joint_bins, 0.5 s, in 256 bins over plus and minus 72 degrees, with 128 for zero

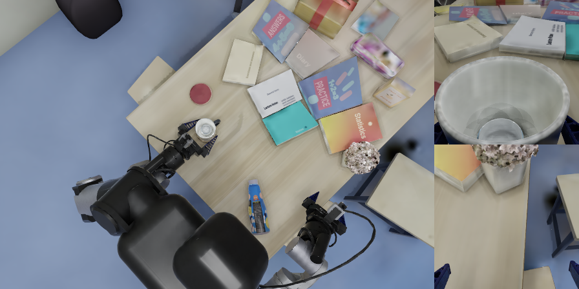R joints 3 -9 1 -119 -13 57 -94, 429 -229 121, 78 10 -62, 13 -99 0, 103. L joints 23 26 -23 -86 42 -36 109, 306 284 57, 99 -2 -16, -2 -100 1, 90. Camera 154 71 1423, 10 10 -99, 72 -69 0

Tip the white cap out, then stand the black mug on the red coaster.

128 128 128 128 128 128 128 255 128 128 128 128 128 128 128 90
